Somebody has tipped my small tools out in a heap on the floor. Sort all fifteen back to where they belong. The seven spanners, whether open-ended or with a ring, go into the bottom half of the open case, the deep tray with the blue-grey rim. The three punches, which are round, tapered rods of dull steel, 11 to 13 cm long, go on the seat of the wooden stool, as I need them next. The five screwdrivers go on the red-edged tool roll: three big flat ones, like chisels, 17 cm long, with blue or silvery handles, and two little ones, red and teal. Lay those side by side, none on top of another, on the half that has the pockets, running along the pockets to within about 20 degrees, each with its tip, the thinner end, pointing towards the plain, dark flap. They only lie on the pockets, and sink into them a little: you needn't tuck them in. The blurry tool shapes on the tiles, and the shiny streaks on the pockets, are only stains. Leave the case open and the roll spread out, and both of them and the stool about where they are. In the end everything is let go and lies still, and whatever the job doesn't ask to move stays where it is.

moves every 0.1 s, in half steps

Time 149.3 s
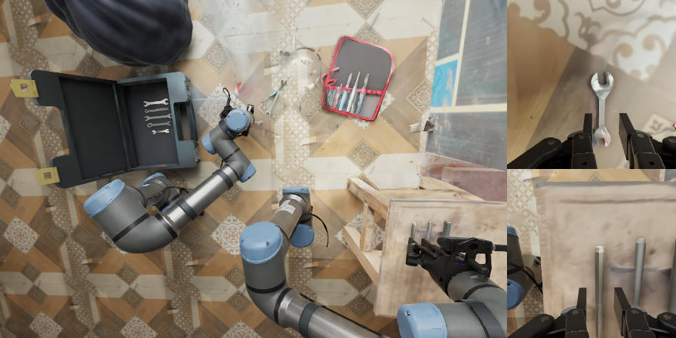C603 R592658173500600499600500501026 L466781251500600500522500598026

L516504497
hold
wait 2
L500512500500500500495
L500524500500500500495
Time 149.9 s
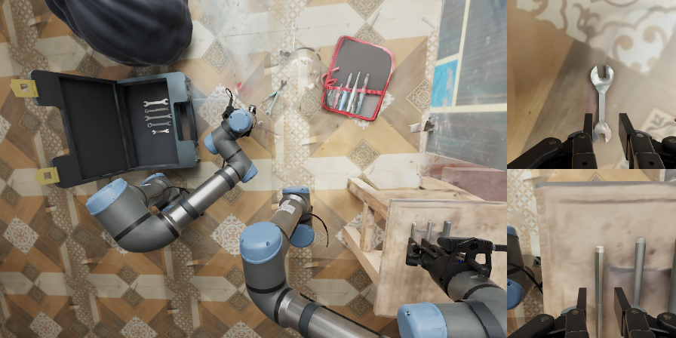C603 R592658173500600499600500501026 L467782251500600500522500597023

L500534498
L500536498500502500500
L500532498
L500530498
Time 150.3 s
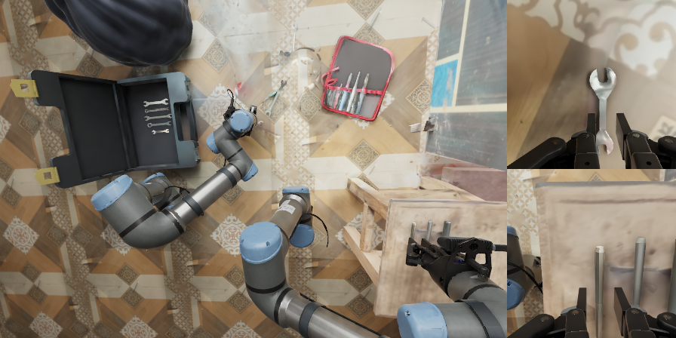C603 R592658173500600499600500501026 L467788251500600500523500597020

L500528498
L500528498
L500526498
L500520498
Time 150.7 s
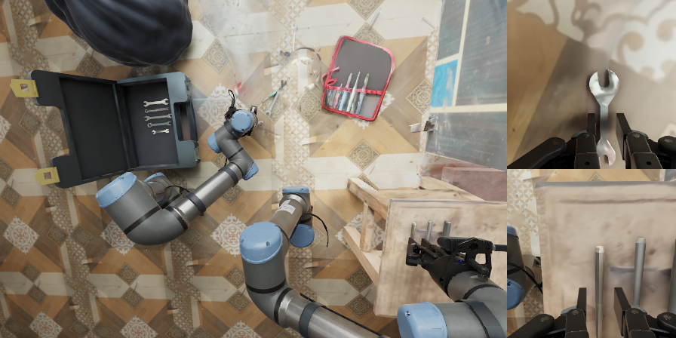C603 R592658173500600499600500501026 L467793251500600500523500597020

L500512498500502500480
L500504498500502500480
L500502498500500500481
L500500498500500500494
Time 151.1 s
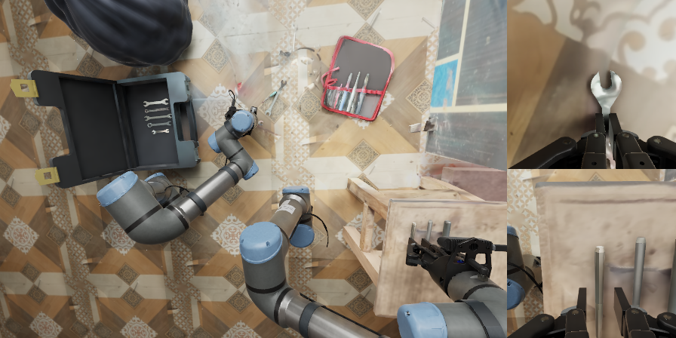C603 R592658173500600499600500501026 L467793251500600500524500597007

L500500498500500500494
L500500498498500500494
hold
hold
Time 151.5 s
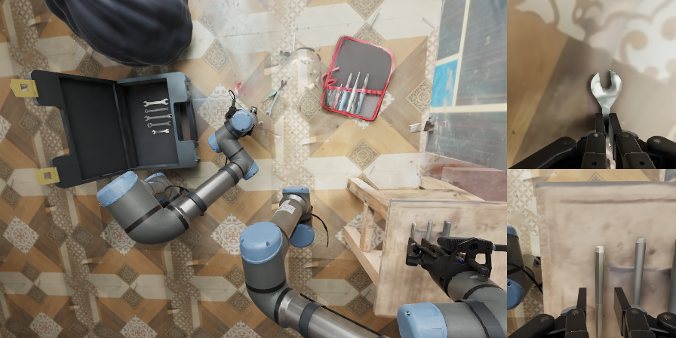C603 R592658173500600499600500501026 L467793250500600499524501597007

hold
hold
L498488502
L500476500
L500466500
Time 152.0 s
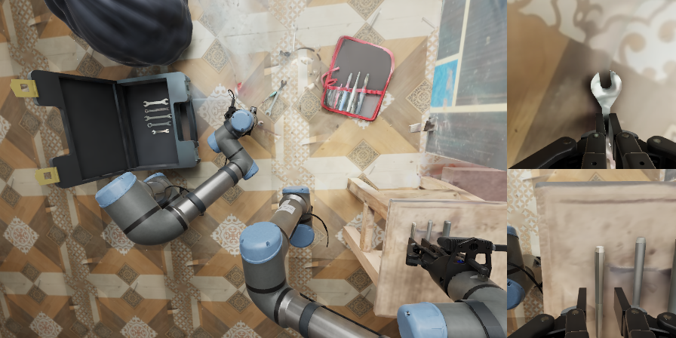C603 R592658173500600499600500501026 L467791251500600499523501597007

L502464500
L502464502
L502464502
L502476502
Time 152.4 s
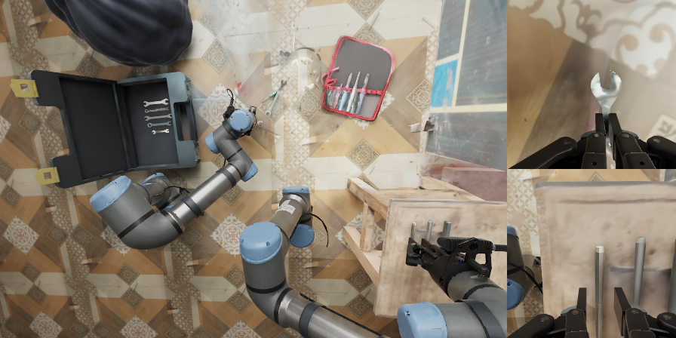C603 R592658173500600499600500501026 L467786251500600499523501597007

L502488500
hold
hold
L483490506
L433470520502494500494
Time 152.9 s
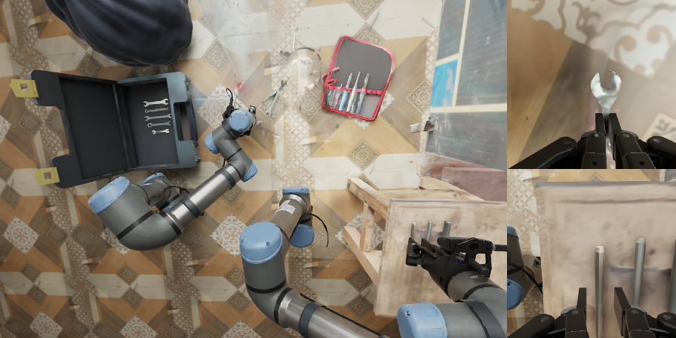C603 R592658173500600499600500501026 L465784251500600499523501597007

L360444535502486500494
L289422537500478500494
L237410521500474500494
L208408490500472500494
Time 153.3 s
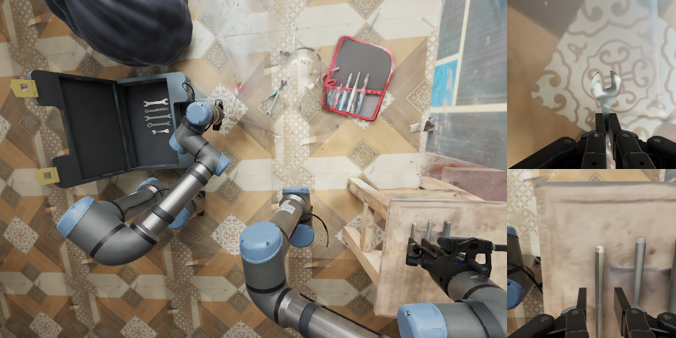C603 R592658173500600499600500501026 L434773257500600499512501599007

L307442482500482500494
L312448457500480500494
L304452430500478500494
L252440394500470500494
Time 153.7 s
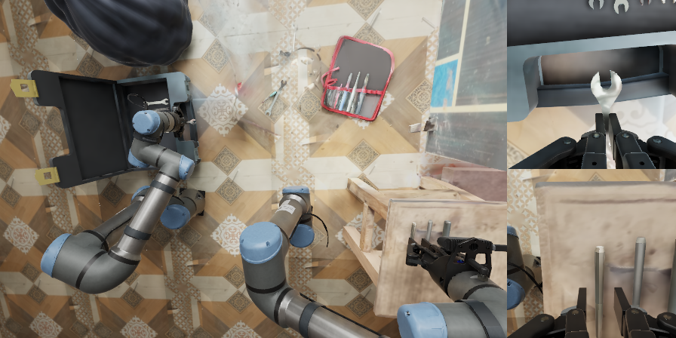C603 R592658173500600499600500501026 L389760247500600500495500600007

L299456388500476500494
L355472399500482500494
L412484430500488500494
L463494467
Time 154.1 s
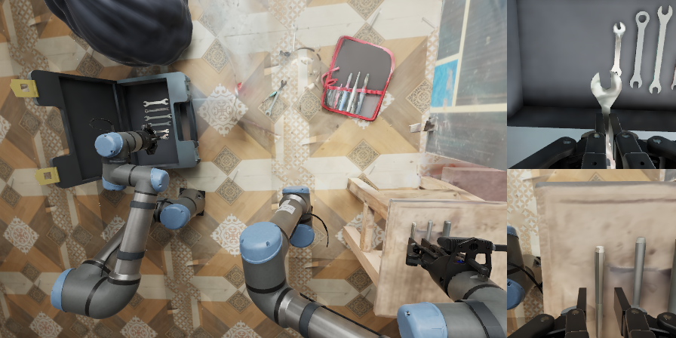C603 R592658173500600499600500501026 L364755231500600500485500599007

L492500491
hold
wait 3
L495516503
L477554509500504500494
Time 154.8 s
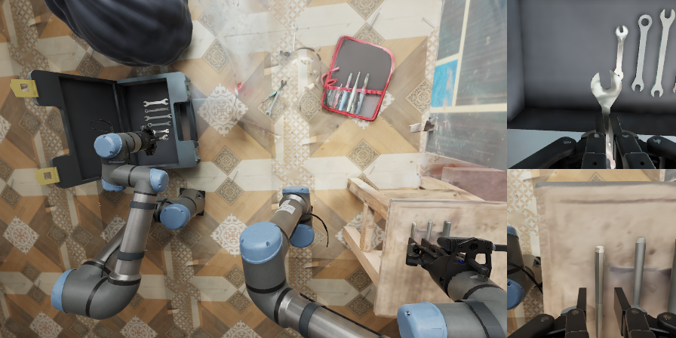C603 R592658173500600499600500501026 L363757231500600500484500599007

L457604509
L438638498500508500494
L436646485500508500494
L439626474500508500494
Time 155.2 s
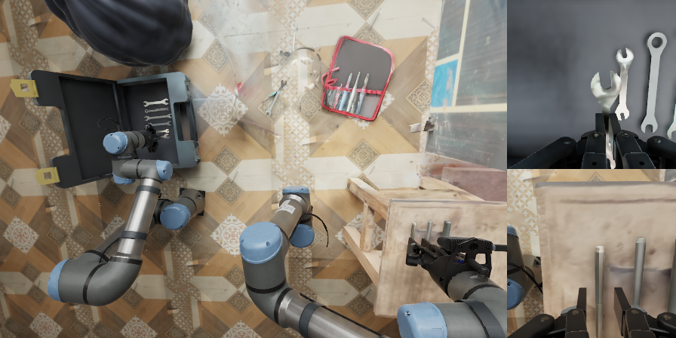C603 R592658173500600499600500501026 L354777231500600500488500599007

L460586475
L481540486
L495510495
hold
